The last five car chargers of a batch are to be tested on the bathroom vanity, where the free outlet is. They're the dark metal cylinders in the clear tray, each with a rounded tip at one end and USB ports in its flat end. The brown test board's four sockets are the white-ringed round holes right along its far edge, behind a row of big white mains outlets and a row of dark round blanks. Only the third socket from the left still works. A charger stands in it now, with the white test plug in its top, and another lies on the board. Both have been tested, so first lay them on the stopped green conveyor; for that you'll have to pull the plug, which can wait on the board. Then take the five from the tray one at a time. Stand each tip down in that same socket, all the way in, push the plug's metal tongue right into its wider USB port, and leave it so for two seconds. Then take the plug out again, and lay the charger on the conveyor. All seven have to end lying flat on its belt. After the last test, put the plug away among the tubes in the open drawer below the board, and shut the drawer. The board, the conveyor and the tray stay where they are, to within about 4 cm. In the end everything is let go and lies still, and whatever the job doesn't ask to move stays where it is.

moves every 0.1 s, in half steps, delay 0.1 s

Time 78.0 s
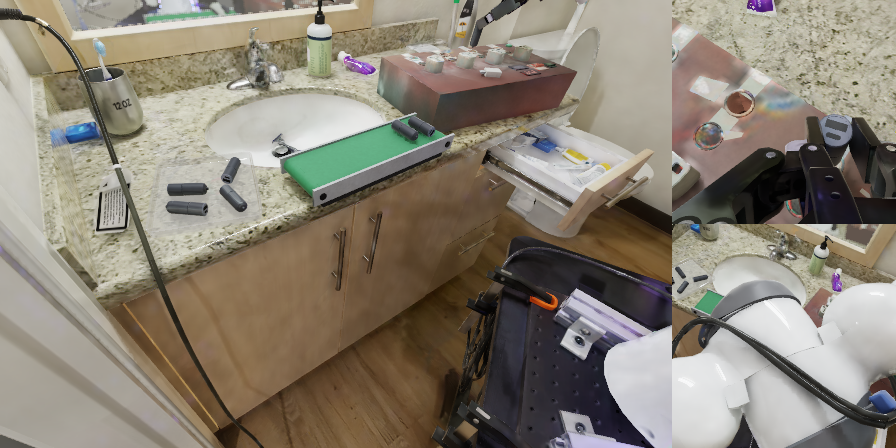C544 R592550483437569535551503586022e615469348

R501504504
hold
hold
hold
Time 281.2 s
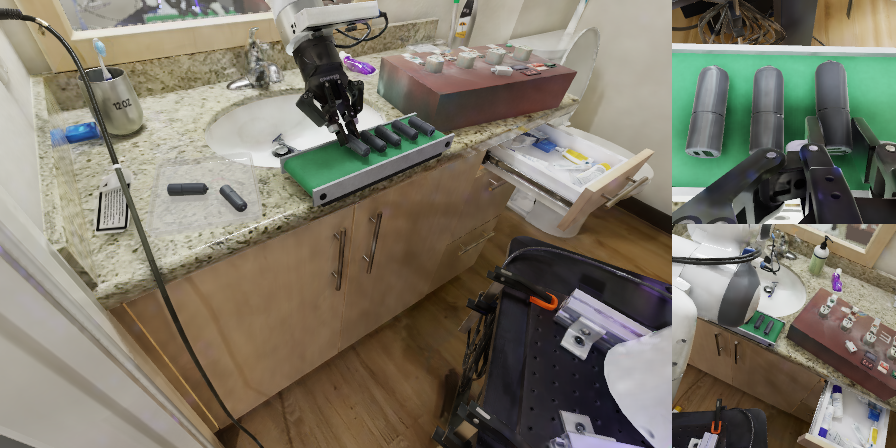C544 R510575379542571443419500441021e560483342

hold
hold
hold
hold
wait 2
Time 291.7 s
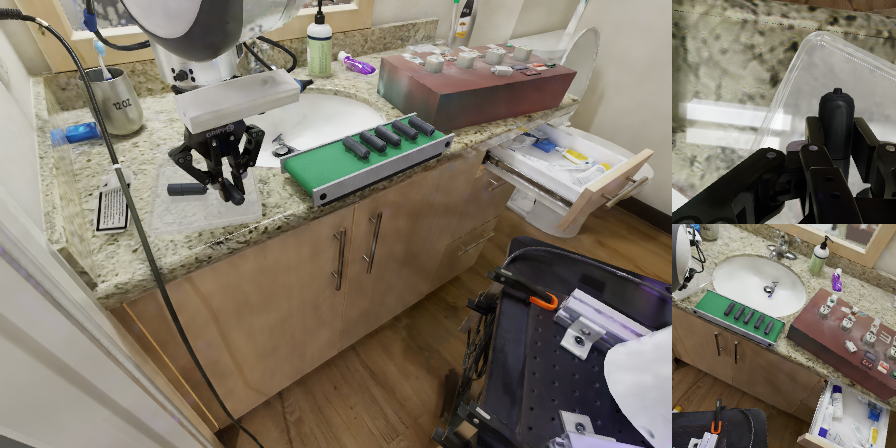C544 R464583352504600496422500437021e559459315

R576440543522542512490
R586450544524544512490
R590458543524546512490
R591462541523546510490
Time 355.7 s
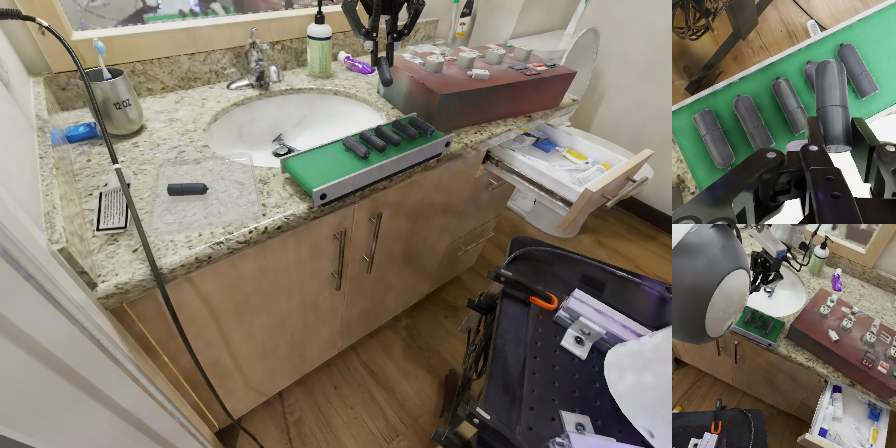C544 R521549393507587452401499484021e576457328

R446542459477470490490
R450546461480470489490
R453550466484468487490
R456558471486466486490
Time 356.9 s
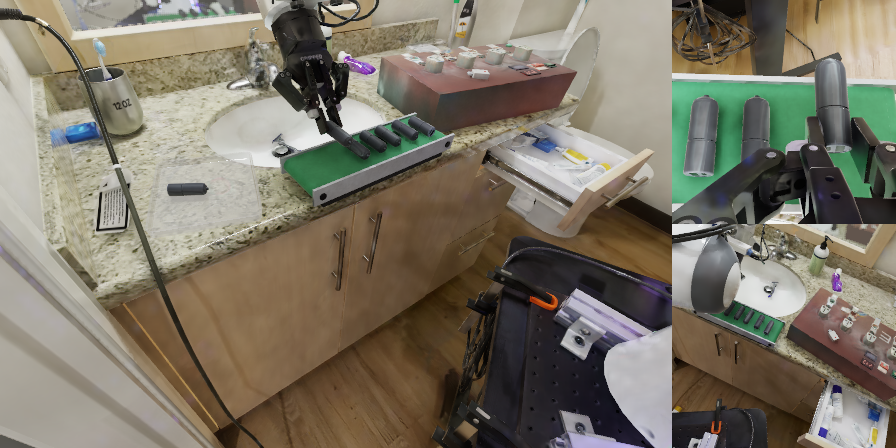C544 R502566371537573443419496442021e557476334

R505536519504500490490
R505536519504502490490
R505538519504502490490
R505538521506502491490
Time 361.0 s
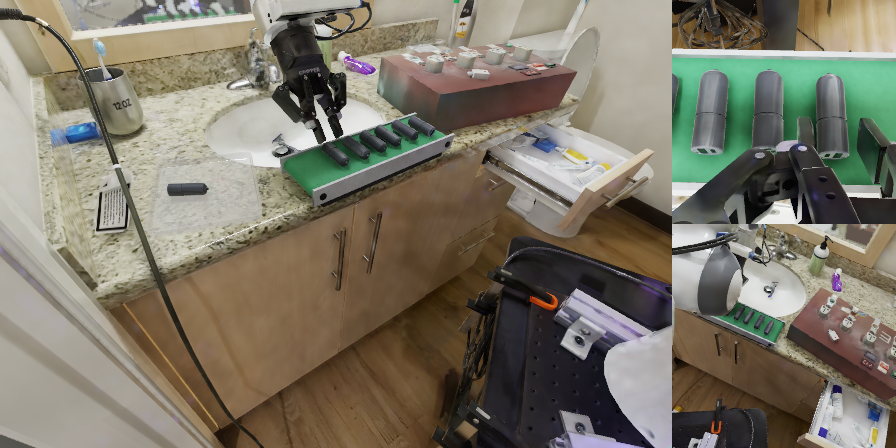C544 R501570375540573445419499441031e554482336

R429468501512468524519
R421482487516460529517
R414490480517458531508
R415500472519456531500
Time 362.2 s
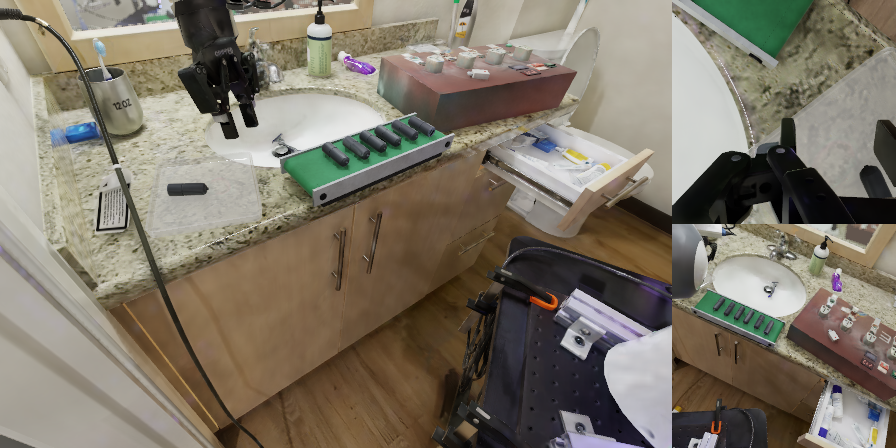C544 R466566365521596480467488406050e553469322

R430518466517456533500
R453514478512468524500
R458514481513472522500
R459514487513474520500
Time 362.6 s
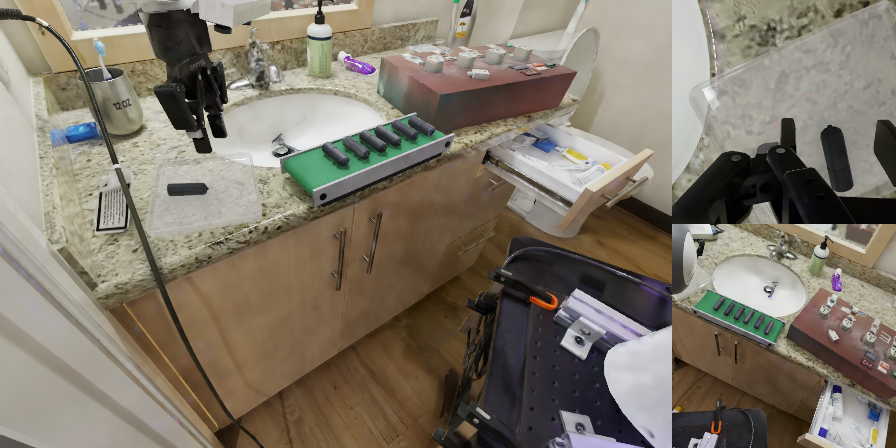C544 R457568360509599489487490401050e554465318

R458514487513474520500
R465510488510480516500
R471512489508482515500
R473512494508484513500
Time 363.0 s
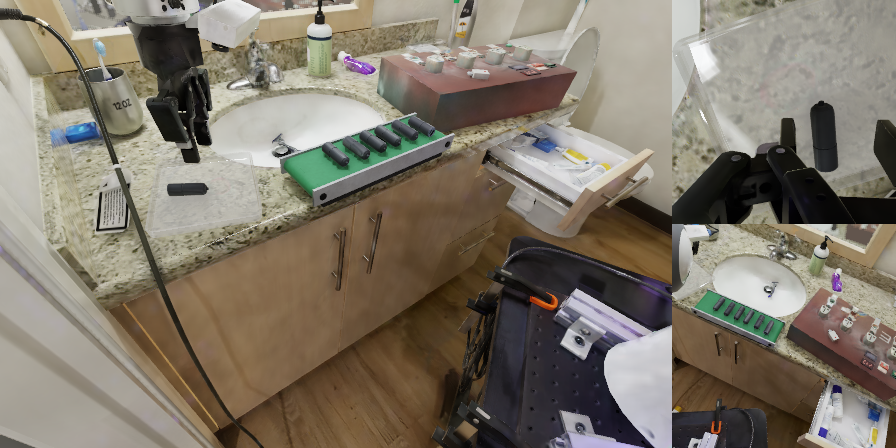C544 R452570358502600493498494400050e555464317

R476514496508486513500
R476512496508486511500
R478512496508486511500
R478510496508488511500
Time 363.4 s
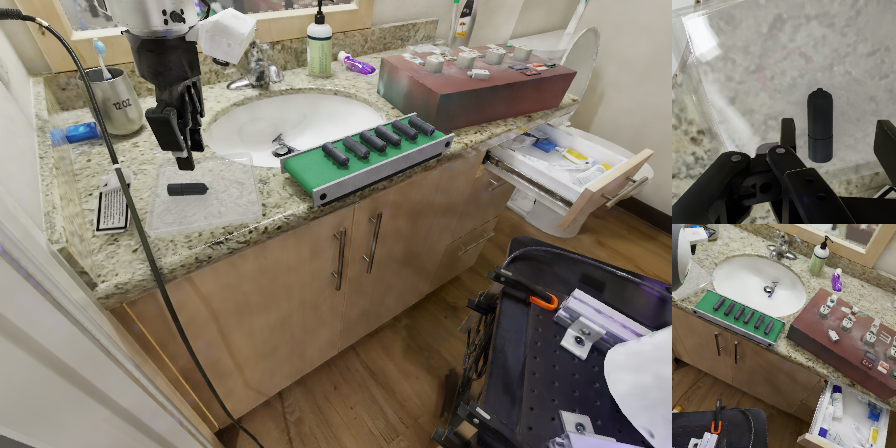C544 R449572357497600496504496400050e555463316

R478510496506488511500
R480506497507490509500
R484502499505492507500
R488500502503494507500
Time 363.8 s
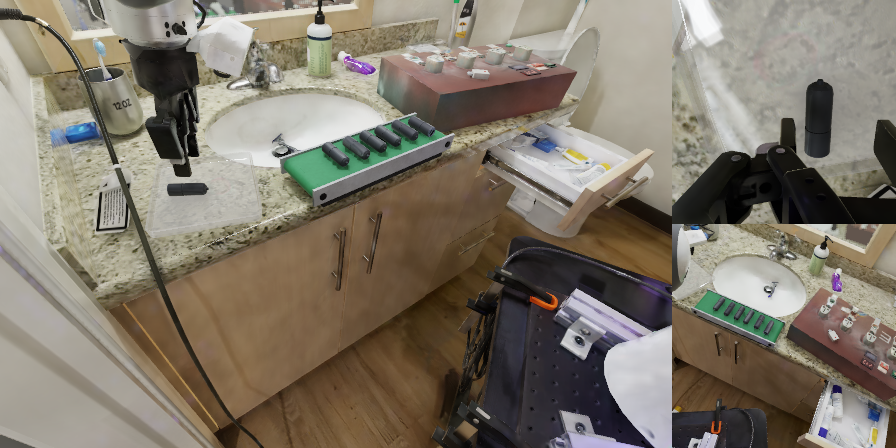C544 R448574356494600498509498400050e555463316

R489498502503496505500
R489496502503498505500
R489496502
R491498503
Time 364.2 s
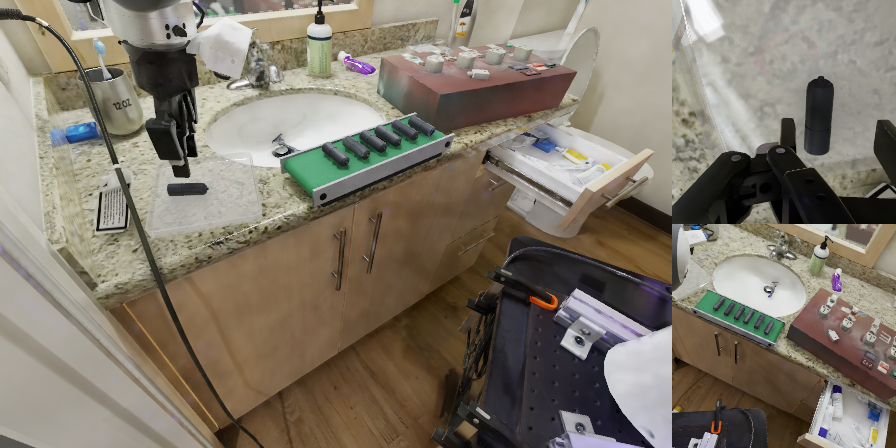C544 R447574356493600498510499401050e555463316

R494500501
hold
hold
hold
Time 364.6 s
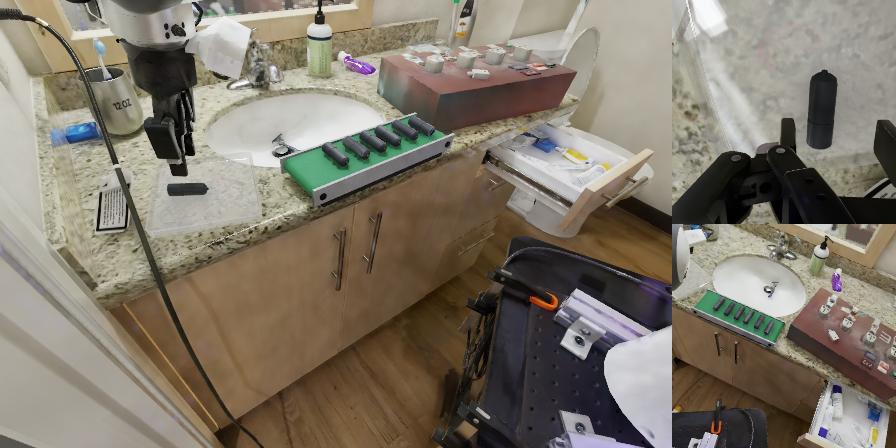C544 R446574356492600499511500401050e555463316

hold
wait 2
R498520502500500500492
R498536502500500500492
R495540503500500500493
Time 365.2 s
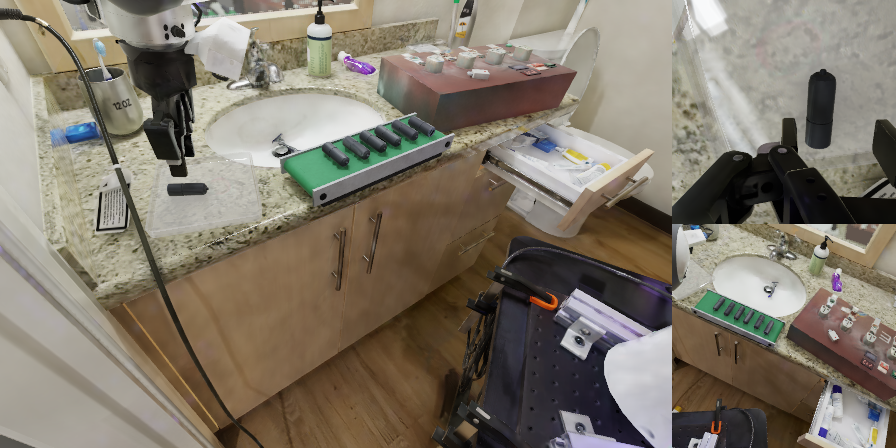C544 R446574356492600499511500401045e555463316

R493544503
R491544505
R489540504
R491532505
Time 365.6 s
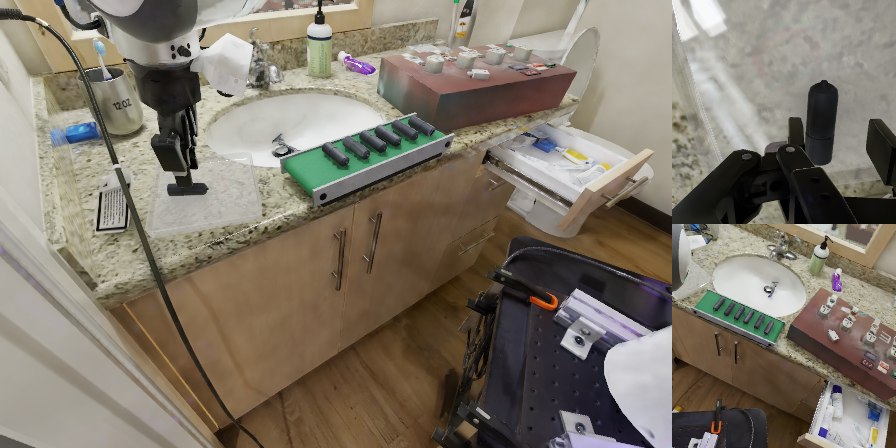C544 R447579355492600499511500401042e554464317

R491528507
R491526507
R489528506
R489528504
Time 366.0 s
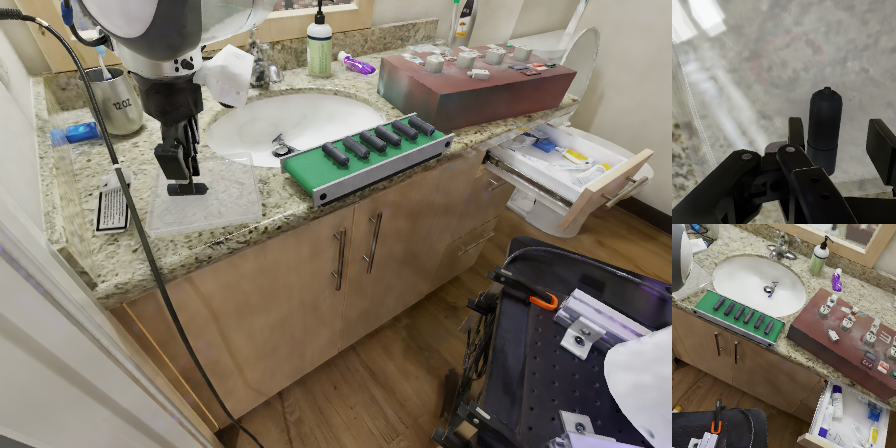C544 R446582355492600499511500401042e553466317

R489530504
R489524506
R491518507
R491512507
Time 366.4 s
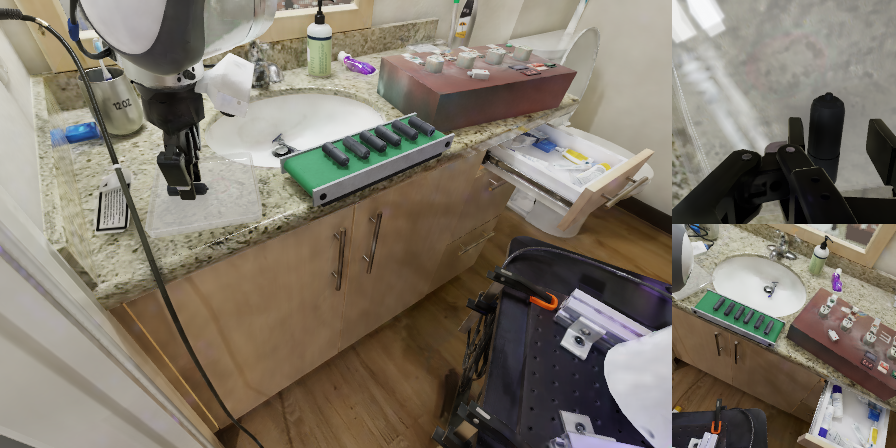C544 R446585355492600499512500401042e552467318

R491510507
R489508506
R491508507
R489508506
R489506504
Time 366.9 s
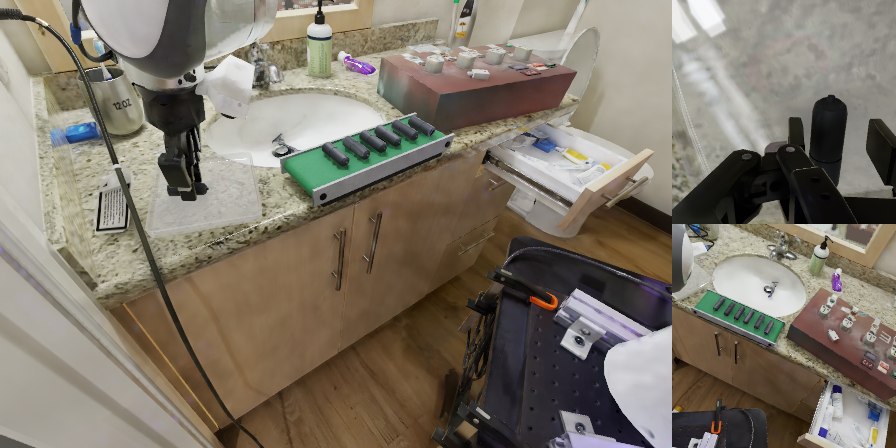C544 R446586355492600499512500401042e551467318

R491504503
R494502501
hold
hold
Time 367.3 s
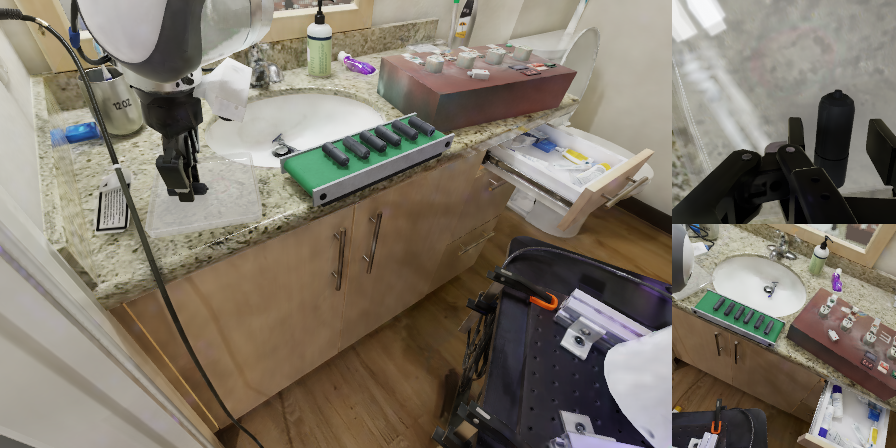C544 R445587356491600499511500401042e551469318

hold
hold
R504498499
R504498499
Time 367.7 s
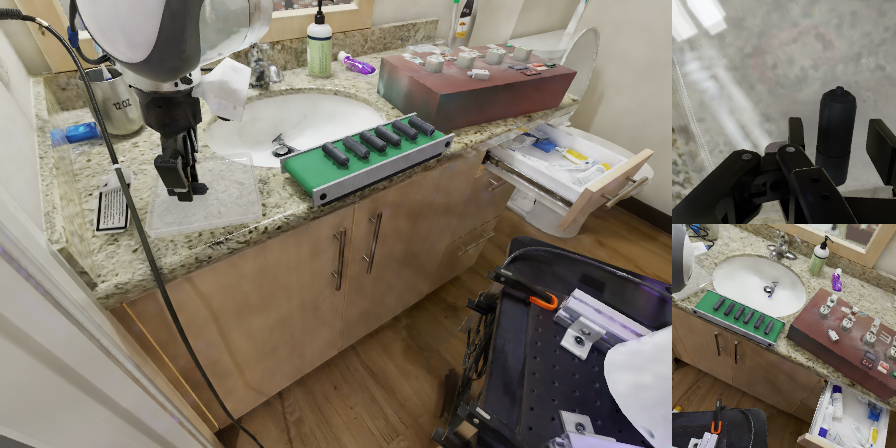C544 R445587356491600499511500401042e550469318

R504498499
R504498499
R504498499
R504498499
R504498499500500498460
R504498499500500498460
R504498499500500500460
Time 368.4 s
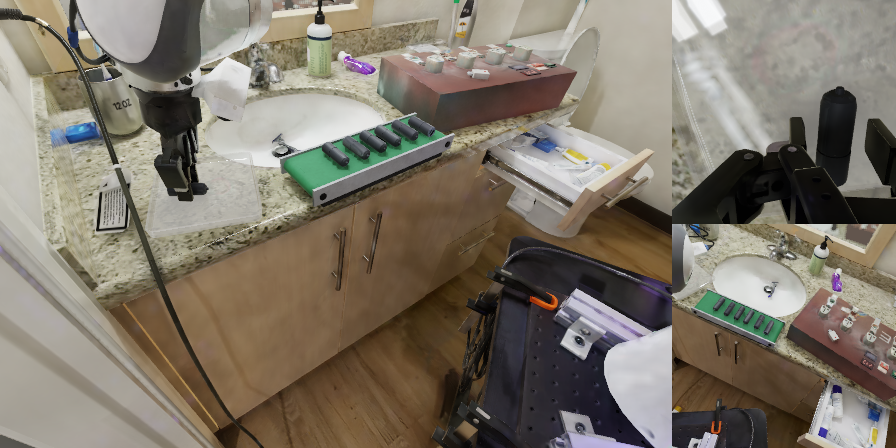C544 R445587356491600499511500401035e550469318

R504498499498500500470
R504498499498500500478
R504498499498500500479
R504498499498500500479
R504498499
hold
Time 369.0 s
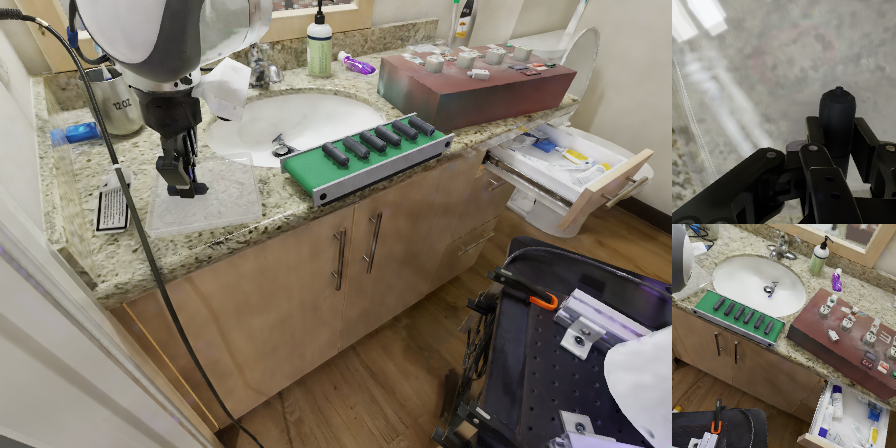C544 R445587356491600499511500401021e550469318

hold
hold
R504480501
R506460503
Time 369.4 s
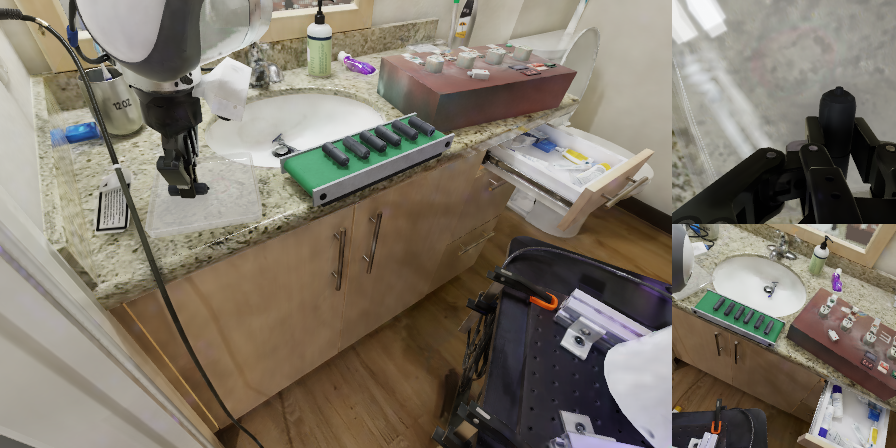C544 R445586356492600499511500401021e551468318

R520446511
R537438520500502502490
R554442529
R570450532
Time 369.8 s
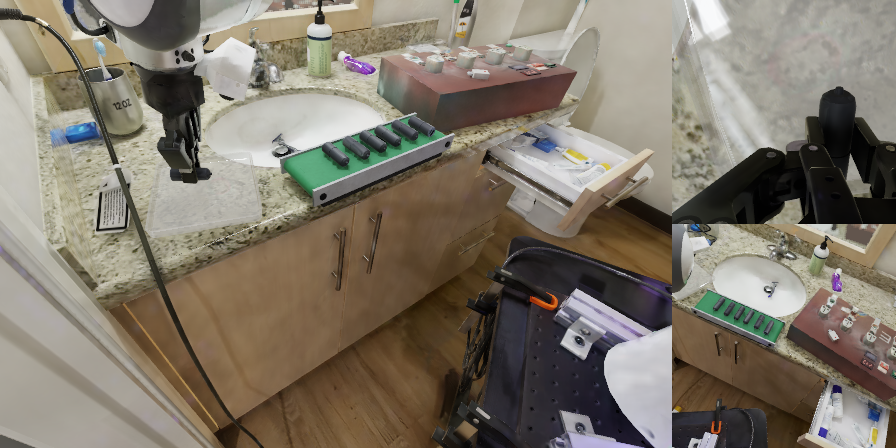C544 R447580359492600500509500400021e554465318

R580460533498500500490
R584466534
R584470534498500502490
R582472533
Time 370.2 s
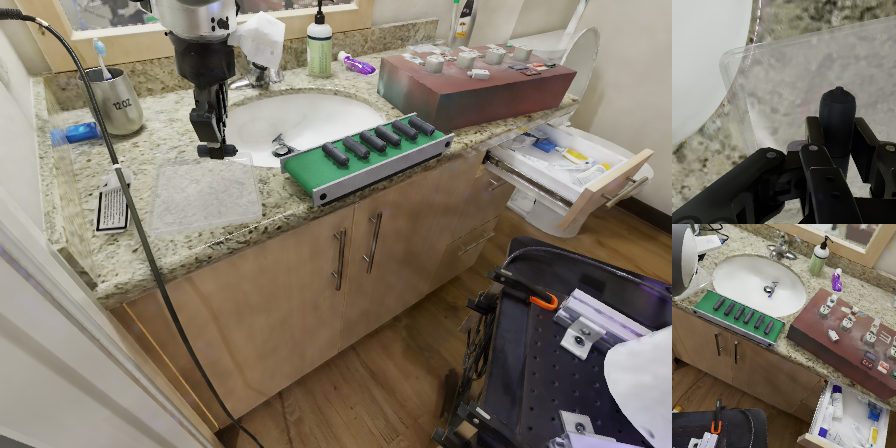C544 R458574366493600500507500400021e561459317

R581474535500500502490
R579474535
R579476537500500502490
R579476537499500504490
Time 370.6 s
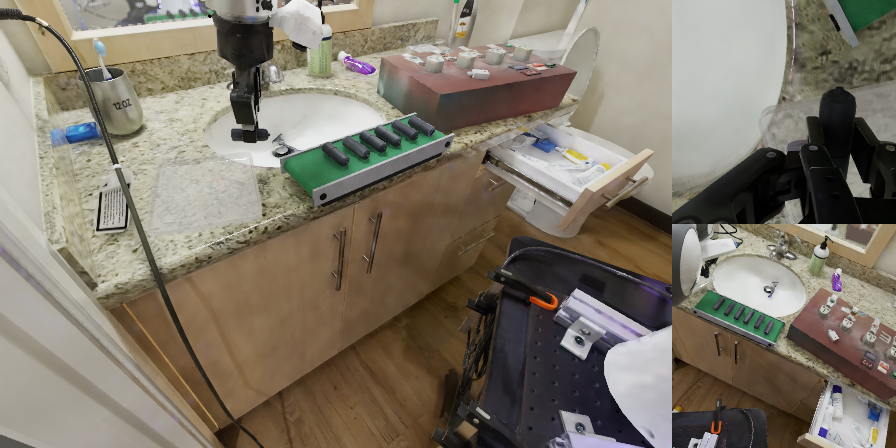C544 R470570373493600499505500400021e567454317

R579476537
R579478539501500504490
R577478539
R575478538501500504490
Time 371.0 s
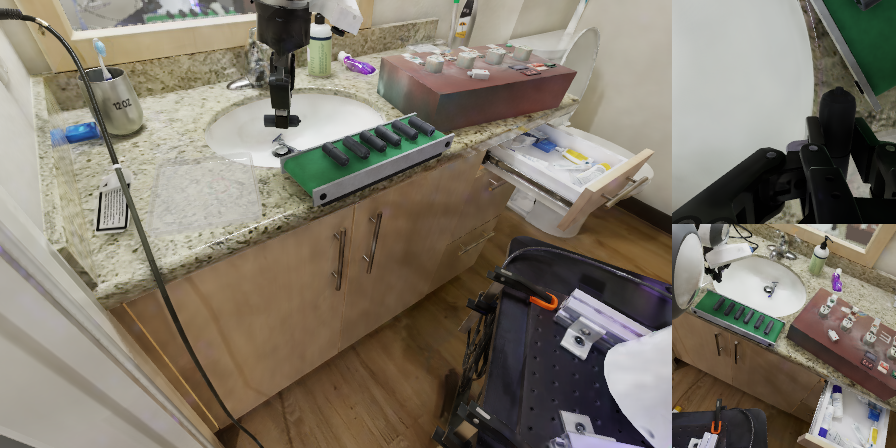C544 R483567380493600499503499400021e573451316

R575478538
R574480540501500504490
R574480540
R574480540502500502490
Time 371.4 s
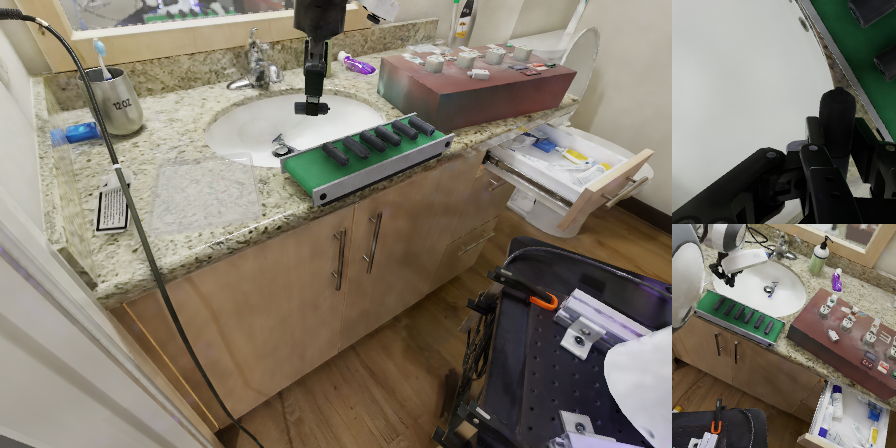C544 R496564388493600499501499400021e579448314

R574480540502500502490
R573480540501500504490
R572480542499500504490
R574482542499500504490
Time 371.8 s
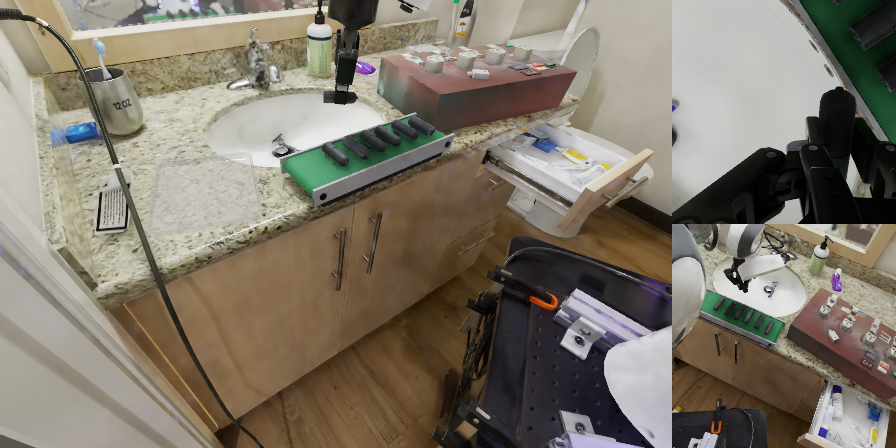C544 R507562395493600500499500400021e583446313

R574482542
R572482544502500502490
R570482544
R570484544502500502490
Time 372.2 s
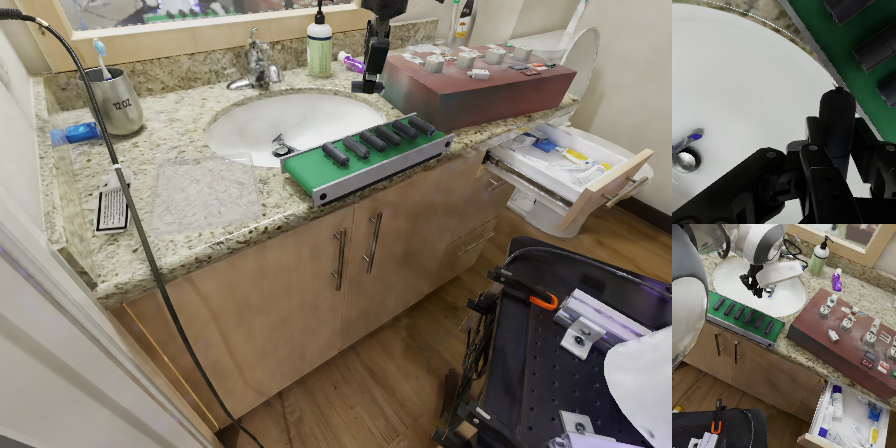C544 R519560402493600499497499400021e586445313

R570484544
R570484544501500504490
R570484546
R570484546501500504490
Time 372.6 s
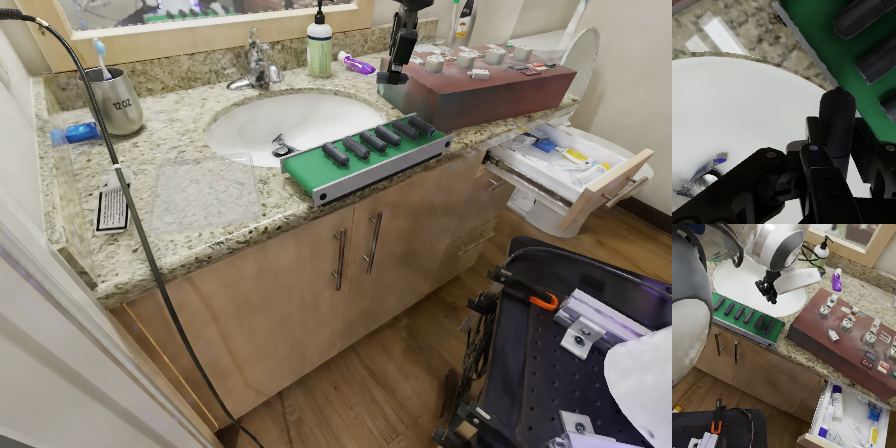C544 R531558409493600500495499400021e589444313

R569486548
R569486550502500502490
R566486553
R566484555502500502490
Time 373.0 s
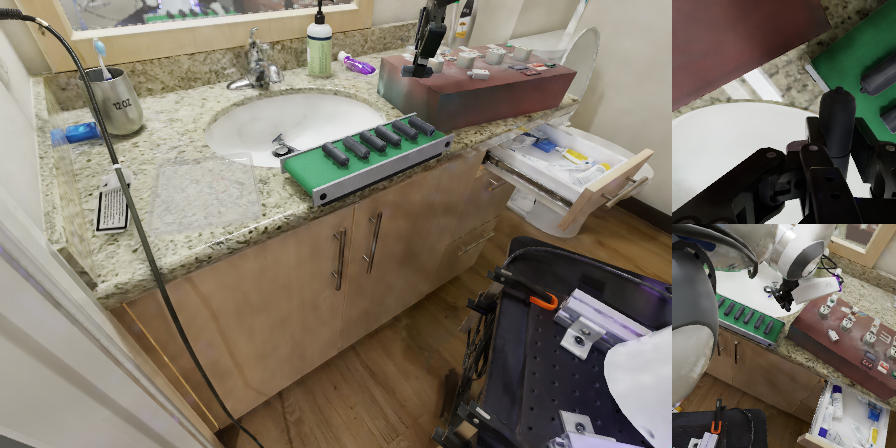C544 R544557415493600500493499400021e592444314

R565486559
R565490561501500504490
R559498560
R552506557500500502490
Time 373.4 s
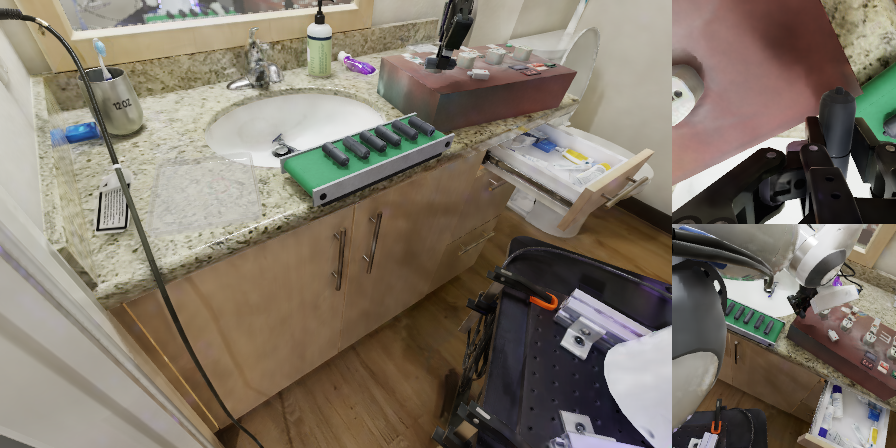C544 R556555421493600500490500400021e594444315

R532510550
R517516543
R508520538
R499526532
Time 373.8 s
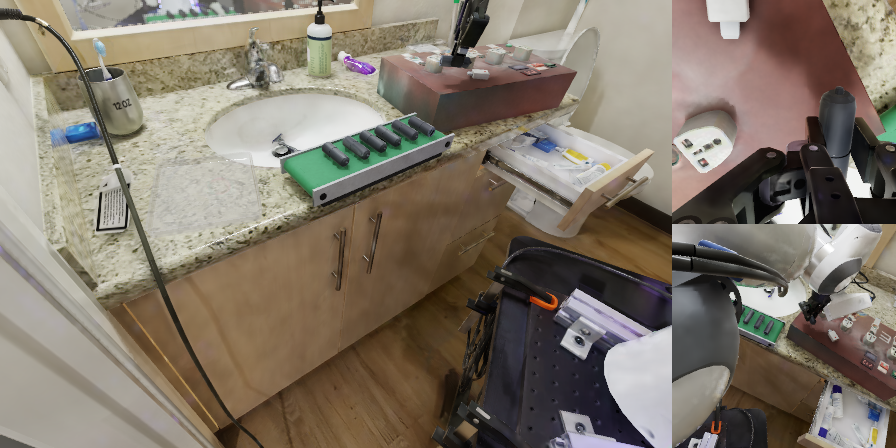C544 R563556425493600500489499401021e595445317

R495530530
R494530527
R491528529504496503490
R491524531506496503490
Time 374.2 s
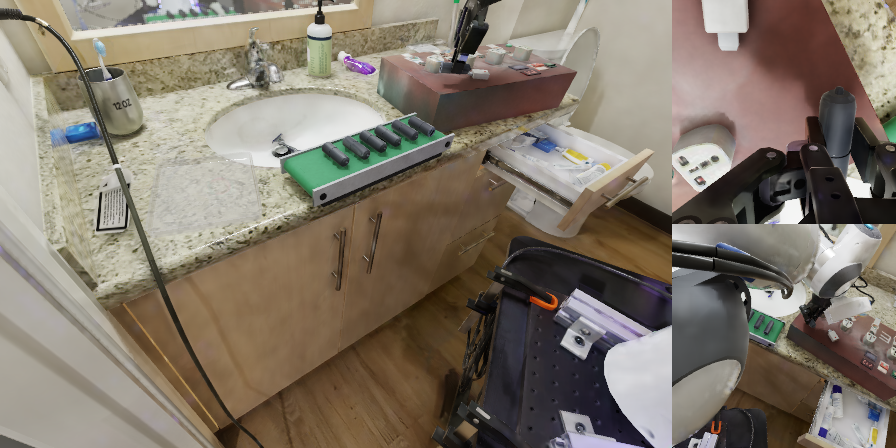C544 R564559425494600498489497401021e595446319

R491524533508496503490
R491524533507498505490
R491526531507498505490
R493522529508498503490
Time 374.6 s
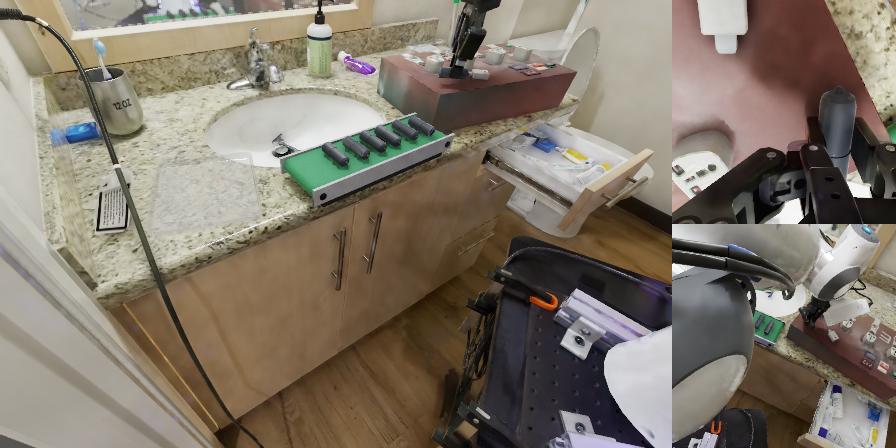C544 R564561426493600498489497401021e594447321

R493516529508496503490
R494512527508496503490
R494510527508496503490
R494508527508496503490
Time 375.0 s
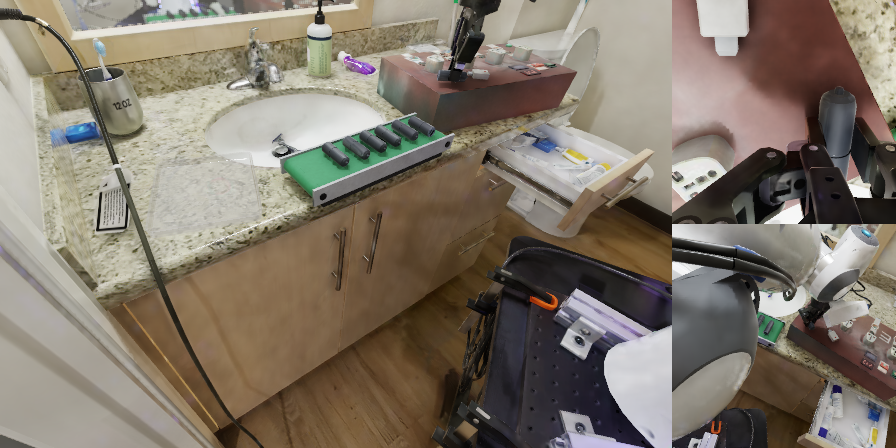C544 R564563426493600498489497401021e594447321

R492508527508496503490
R495508521506498503490
R495508515
R496504510
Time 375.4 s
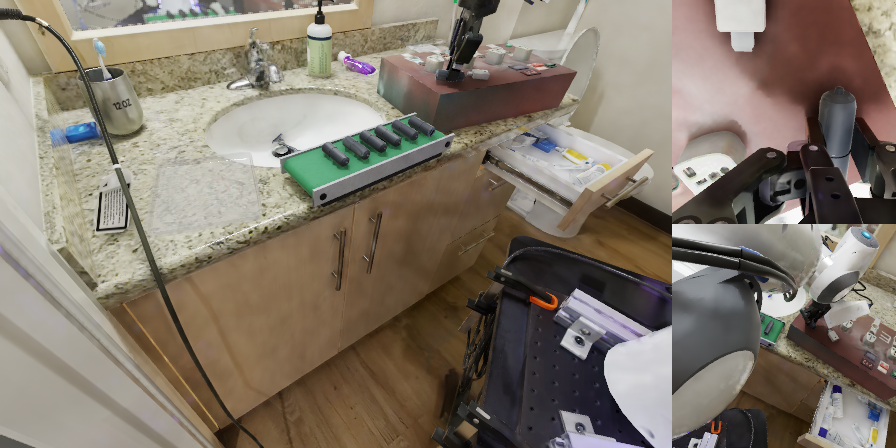C544 R564564428492600500490499400021e594448322

R495500507
R495498503
R496496501
hold
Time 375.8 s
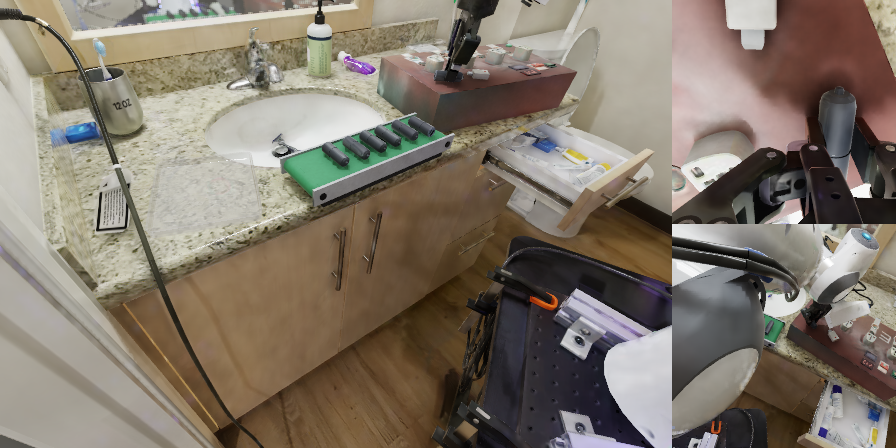C544 R563564429491600501491500400021e594448323

hold
hold
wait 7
R501500496498500500519
R501500496498500500519
